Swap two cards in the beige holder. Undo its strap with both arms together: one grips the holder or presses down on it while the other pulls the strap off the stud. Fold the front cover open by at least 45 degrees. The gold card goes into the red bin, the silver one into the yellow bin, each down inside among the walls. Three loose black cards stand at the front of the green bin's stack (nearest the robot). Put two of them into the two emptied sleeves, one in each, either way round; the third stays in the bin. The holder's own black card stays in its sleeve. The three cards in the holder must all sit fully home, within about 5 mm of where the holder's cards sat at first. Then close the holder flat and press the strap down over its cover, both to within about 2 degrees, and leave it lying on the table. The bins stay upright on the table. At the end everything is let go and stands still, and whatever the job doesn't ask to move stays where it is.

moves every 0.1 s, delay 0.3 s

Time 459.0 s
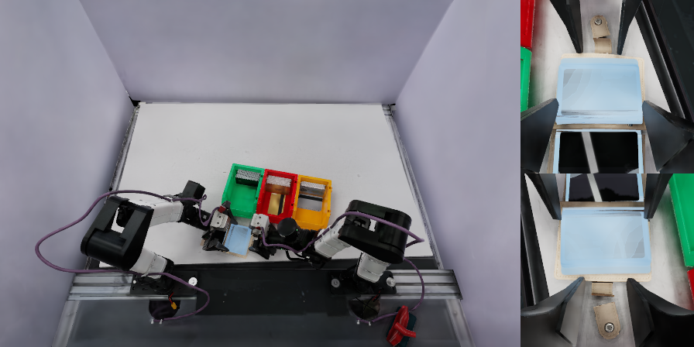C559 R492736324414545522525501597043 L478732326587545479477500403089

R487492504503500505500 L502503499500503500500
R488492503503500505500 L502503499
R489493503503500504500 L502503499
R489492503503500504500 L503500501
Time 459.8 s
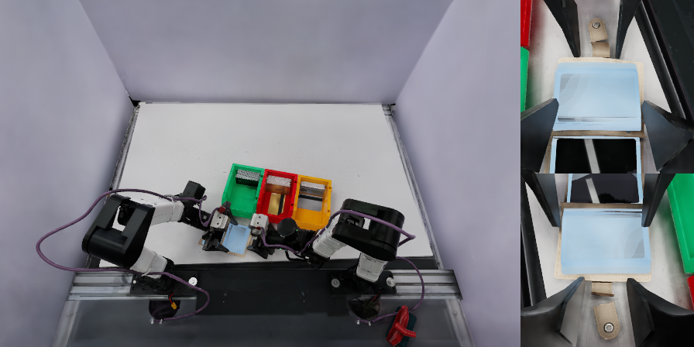C559 R491735325412542523525501597043 L478733326587545478476500403089

R490493503502500503500
R491493502502500503500
R491493502502500503500
R491493502502500503500
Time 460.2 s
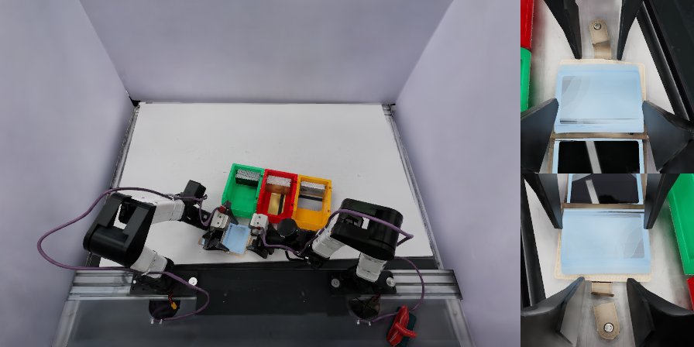C559 R491735325412541523525501597043 L479733327587544478475500403089

R491493502502500503500
R491493502502500503500
R493488502502500503500 L498497501
R495483501502500503500 L496493502
R498477500502500503500 L494492503
R500472500502500503500 L493491503
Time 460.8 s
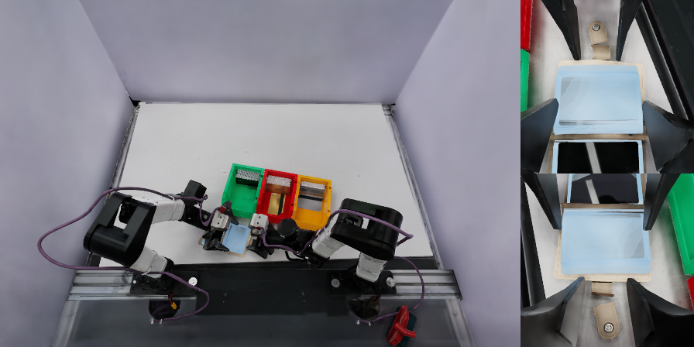C559 R491735325412541523525501597043 L479733326587544477475500403089

R498469500503500505500 L492493503
R497468501504499507500 L491495503
R496470502504499507500 L490496504
R496472502504499507500 L490497505
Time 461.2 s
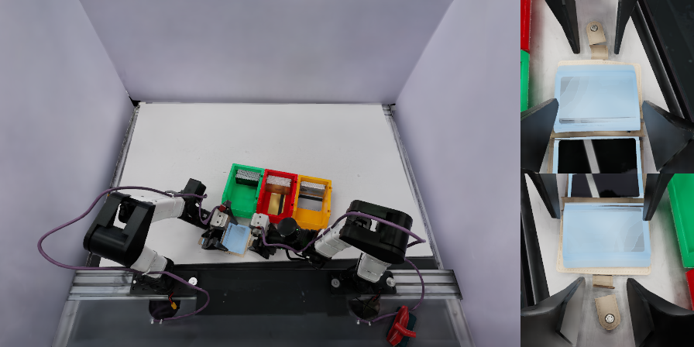C559 R493733324413545522525501597043 L478731326586545476474498404089

R495472502504499507500 L492498504
R493474503504499508500 L494499501
R491476503504499508500 L496499501
R490477504505499508500 L497499502
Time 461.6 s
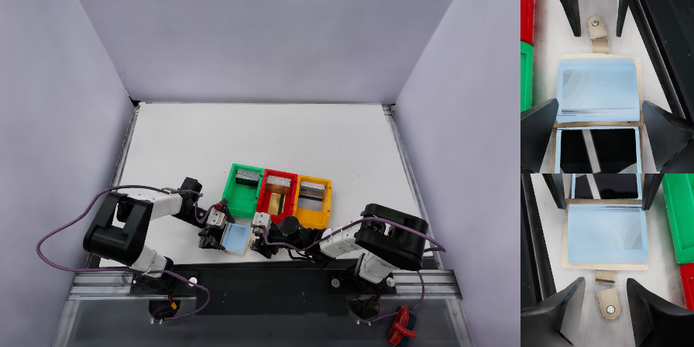C559 R494731323414546522526501597043 L475731327586545476474499403089

R489477504505499509500 L498499503
R489475505505499510500 L498499503
R488474505505499510500 L499499503
R486476505505499510500
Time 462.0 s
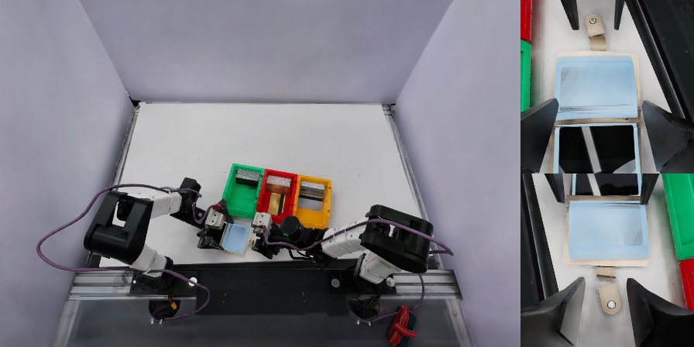C559 R495731323415548522526502597043 L475731327586545476473500404089

R485480505505500509500
R485487505504500507500
R486491505503500506500
R487494505502500505500
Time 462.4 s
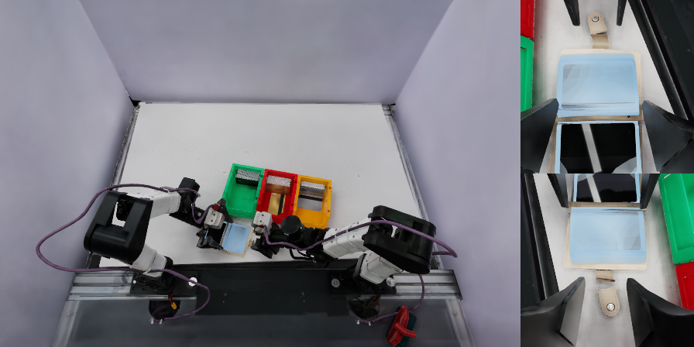C559 R494729324413545522525501597043 L474731327586545477474500403089

R488493504502500504500
R489491504502500504500
R489490504502500505500
R489490504502500505500
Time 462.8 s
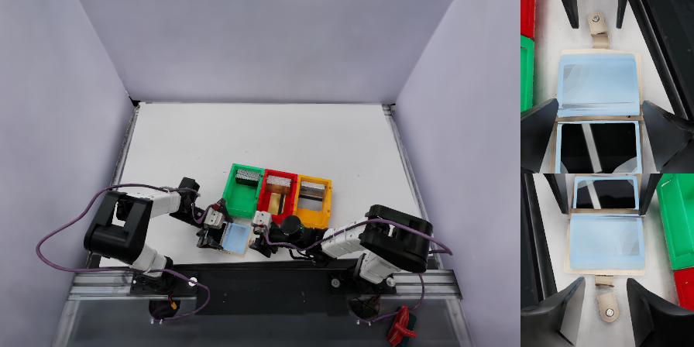C559 R493729324413543523525500597043 L474731327586545477474500403089

R489490504502500504500
R490491503502500504500
R493494502
R497498500
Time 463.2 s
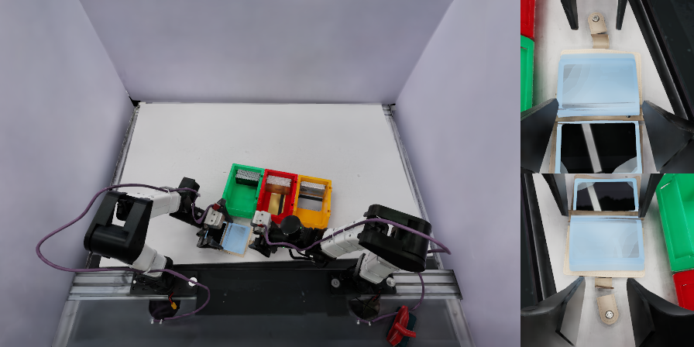C559 R492728325412541523525500597043 L474731327586545477474500403089

hold
hold
hold
hold
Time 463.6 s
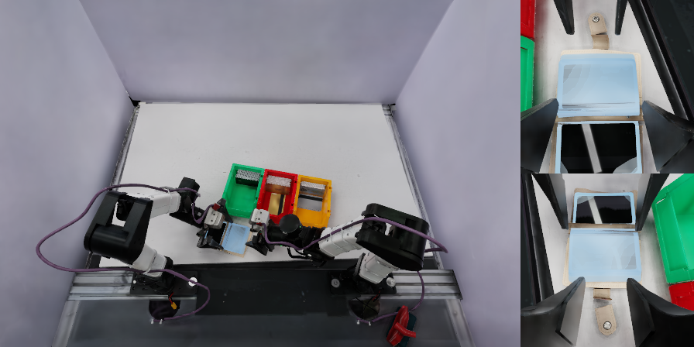C559 R490726325411538524525499597043 L474731327586545477474500403089

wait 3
R496504501 L500502501
R491507503 L500504501
R486509504 L500505502
R483507505 L500506502
R486502505 L500504502
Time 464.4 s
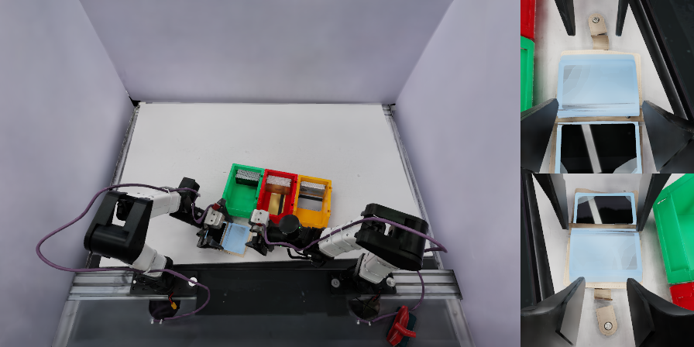C559 R490727325411539523525499597043 L474731327586545477474499403089

R488501504 L500503502
R491502504
R493502503
R495503502
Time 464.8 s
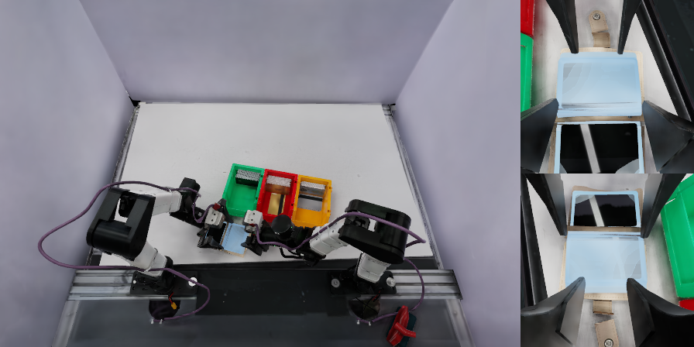C559 R486730326411540523525499597043 L474732328586545477474499403089

R495503502
R496502501
R496502501
R498503501
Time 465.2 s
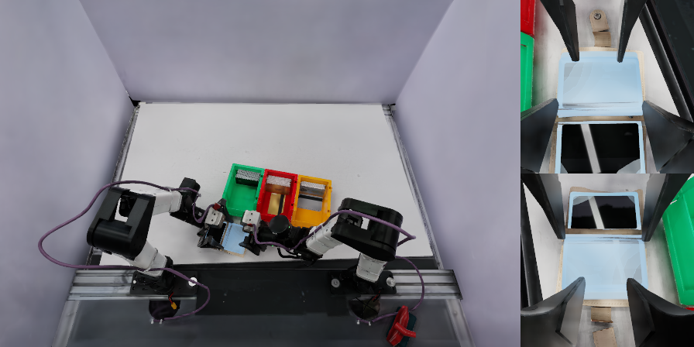C559 R484732327411540523525499597043 L474732328586545477474500403089

R499505501
R499506501
R501506500 L499501498
R502506500 L499501498
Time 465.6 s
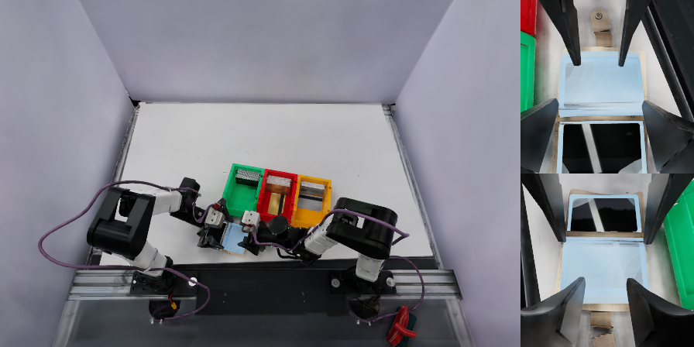C559 R483732327411538524525499597043 L474732328587545477474500403089

R502506499 L499501498
R502506499 L499501498
R503506499498500498500 L500501498
R503506499498500498500 L500501497
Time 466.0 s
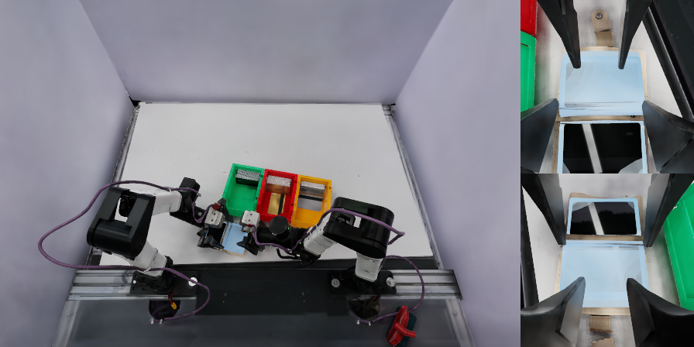C559 R483732327410537524525499597043 L474732328587545477474501403089

R503506499 L500500498
R503506499 L500500498
R503506499 L500500498
R503506499
R503506499
R503505500
R503505500
R503505500
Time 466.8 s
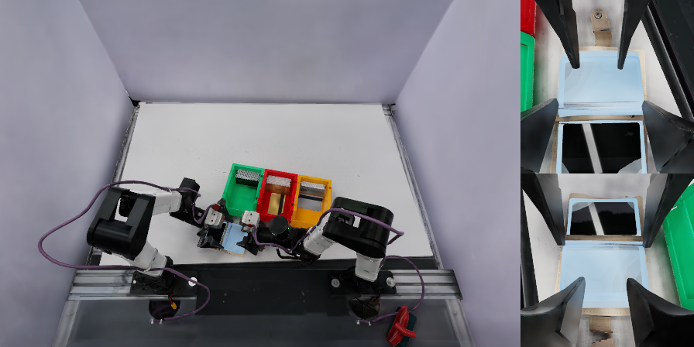C559 R483732327410537524525499597043 L474733328587545477474500403089

R503505499
R502505499
R502505499
R502505499
R503505499 L500501500
R503505499 L500502500
R503505498 L500503500
R502505498 L500504500
R502505498 L500504501
R503504499 L500505501
R503504499 L500504501
R503504499 L500504501
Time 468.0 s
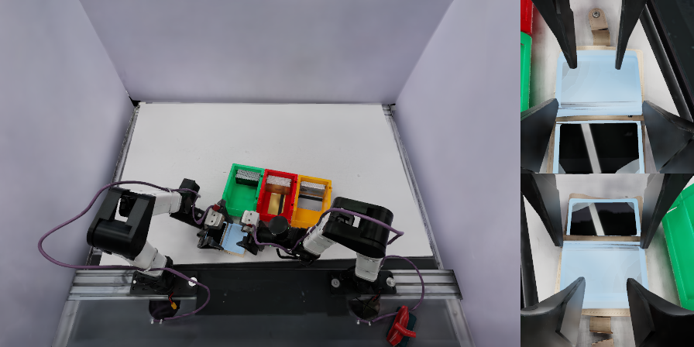C559 R482733327410537524525499597043 L474733327587545477474500403089

R502504499 L500503501
R502504499 L500503501
R502504499 L500503501
R502504499 L500503501
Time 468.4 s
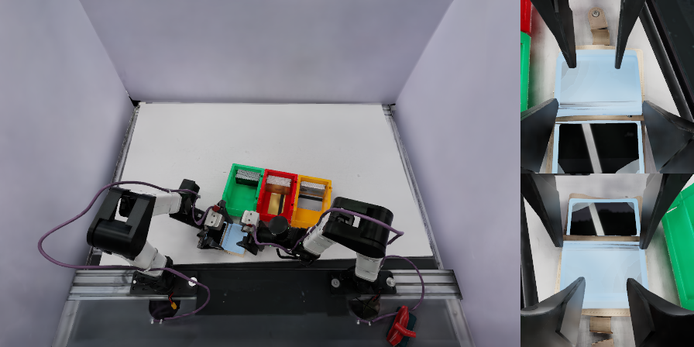C559 R482733327410537524525499597043 L474733327587545477474500403089

R502504499 L500503501
R502504499 L500502501
R502504499
R502504499
R502504499
R502504499 L500501501
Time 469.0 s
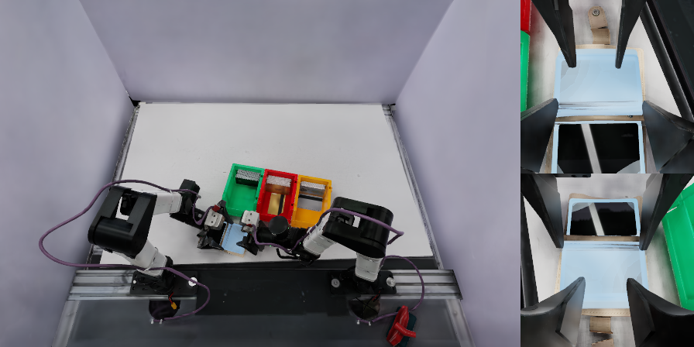C559 R482733327410537524525499597043 L474734327587544477474500403089

R502504499 L500501502
R502504499
R502504499
R502504498
R502504498
R502504498
R502504499
R503504499
R503504500
R503504499
R503504499
R502504498 L500501502500499500500
R502504499 L500501502500498500500
R502504499
R503504499
R502504499
R502504499
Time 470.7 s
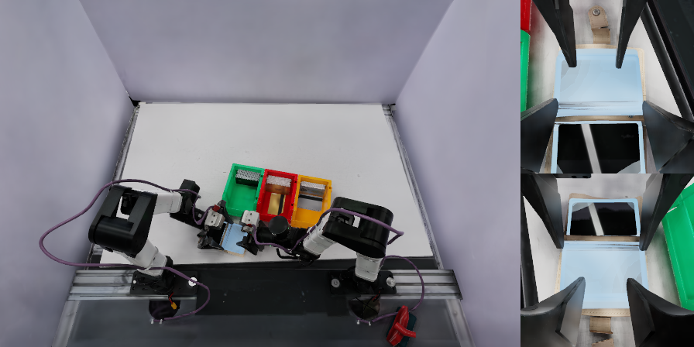C559 R482733327410537524525499597043 L474734328587544477475500403089

R503504499
R503504499
R503504499
R502504499
